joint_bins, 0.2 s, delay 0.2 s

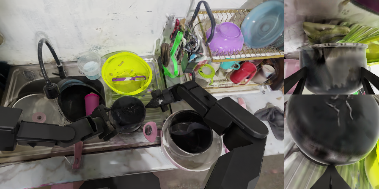R joints -52 45 70 -73 8 56 -39, 427 -186 47, -7 82 -56, 91 29 31, 0. L joints 73 -25 -116 112 -116 -31 24, 374 -38 78, 38 -60 -70, 91 39 15, 87. Camera 119 -74 823, 43 -12 -89, -14 -99 7

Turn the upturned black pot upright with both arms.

133 129 119 105 107 129 157 0 126 110 131 133 131 146 109 219
